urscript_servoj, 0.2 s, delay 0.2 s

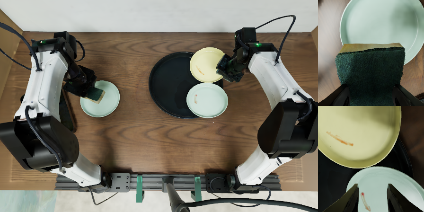R joints 0 112 91 -53 -6 33, 436 -228 126, 25 10 -96, -50 -84 -22, 29. L joints 10 106 93 -79 1 -57, 336 310 167, -2 -1 -100, 92 -39 -1, 42. Camera 63 36 787, 32 0 -95, 1 -100 0
servoj([0.0032, 1.9600, 1.5917, -0.9329, -0.1101, 0.5808]) # right
rq_move(175) # right
servoj([0.1751, 1.8473, 1.6310, -1.3746, 0.0138, -0.9898]) # left
rq_move(141) # left

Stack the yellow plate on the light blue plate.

servoj([-0.1067, 2.0036, 1.6390, -0.9145, -0.1425, 0.4711]) # right
rq_move(173) # right
rq_move(169) # left
